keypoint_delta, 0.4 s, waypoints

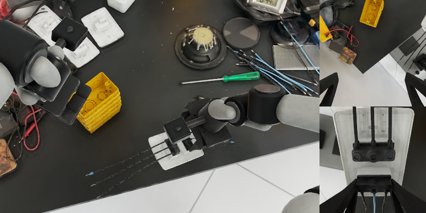R 66 978 355, -42 90 -14, -44 -6 89, 41. L -183 716 343, -3 97 24, 88 13 -46, 89. Camera 1136, 0 91 41, 100 0 0

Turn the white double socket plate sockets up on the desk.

R545472526459479499473480479 L501501498499501502499499501
